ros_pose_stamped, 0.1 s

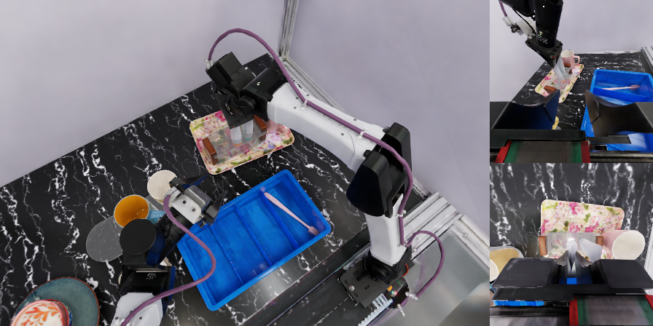R 513 -202 152, 58 -6 -81, -8 -100 2, 13. L 363 -55 201, 32 -95 -3, -94 -31 -18, 56. Camera 153 2 757, 35 -24 -91, -56 -83 0
right_pose: {position: {x: 0.5126, y: -0.2023, z: 0.1524}, orientation: {x: 0.951, y: -0.033, z: 0.307, w: 0.020}}
right_gripper: {position: 0.0128}
left_pose: {position: {x: 0.3629, y: -0.0549, z: 0.2008}, orientation: {x: 0.542, y: -0.470, z: 0.599, w: 0.355}}
left_gripper: {position: 0.0562}

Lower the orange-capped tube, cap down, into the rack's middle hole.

right_pose: {position: {x: 0.5130, y: -0.2017, z: 0.1540}, orientation: {x: 0.947, y: -0.032, z: 0.320, w: 0.014}}
right_gripper: {position: 0.0000}
left_pose: {position: {x: 0.3629, y: -0.0549, z: 0.2007}, orientation: {x: 0.542, y: -0.470, z: 0.599, w: 0.355}}
left_gripper: {position: 0.0561}
